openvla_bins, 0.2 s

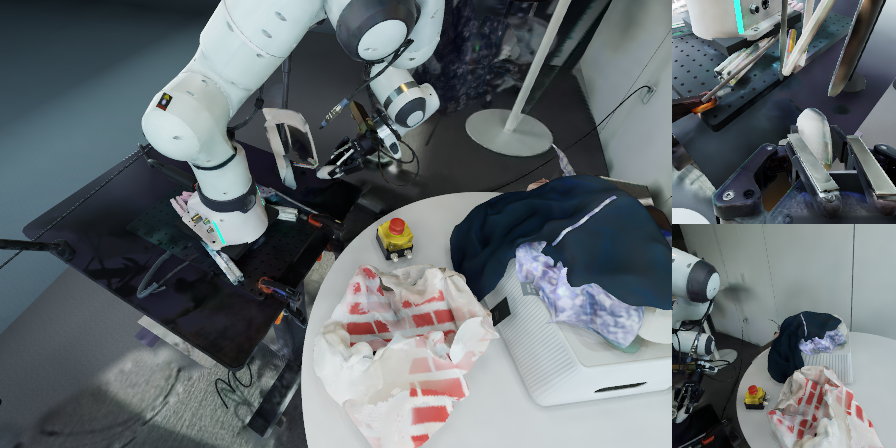R -16 -162 997, -80 53 29, -24 -73 64, 39. Camera 696, 0 -66 -75

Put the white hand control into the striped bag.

147 114 103 127 128 128 1
